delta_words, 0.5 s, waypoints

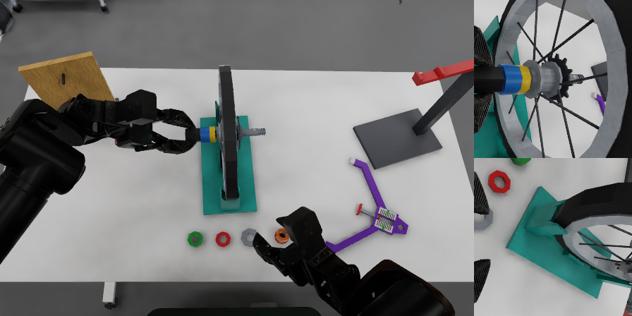R 89 779 197, -39 71 58, 83 -1 56, 50. L -82 698 382, 71 67 23, 6 27 -96, 28. Camera 861, 2 90 42, 100 -3 0

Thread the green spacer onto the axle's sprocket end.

R left 122 down 18 near 12 ccw 34 open 1 L right 0 tipaway 0 close 28
